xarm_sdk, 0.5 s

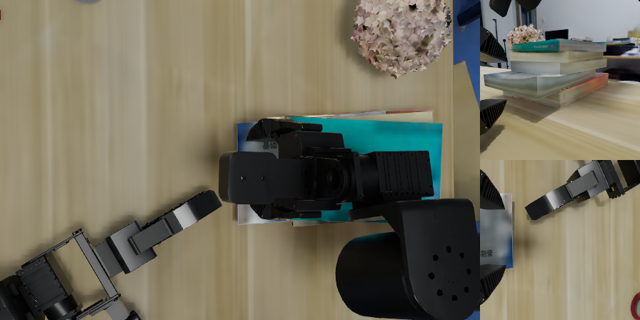R 383 43 156, 0 46 -89, 100 0 -1, 63. L 337 107 57, 49 -85 -20, -10 18 -98, 44. Camera 413 51 1016, -2 1 -100, 0 -100 -1
right.set_servo_cartesian([383.4, 42.8, 155.8, -179.7, -27.3, 89.8])
right.set_gripper_position(563)
left.set_servo_cartesian([336.6, 106.9, 57.1, -101.7, 0.1, -150.0])
left.set_gripper_position(395)

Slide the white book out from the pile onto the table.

right.set_servo_cartesian([376.2, 44.3, 101.0, -179.9, -17.6, 90.3])
right.set_gripper_position(559)
left.set_servo_cartesian([360.1, 70.3, 46.7, -101.6, 0.0, -149.9])
left.set_gripper_position(383)
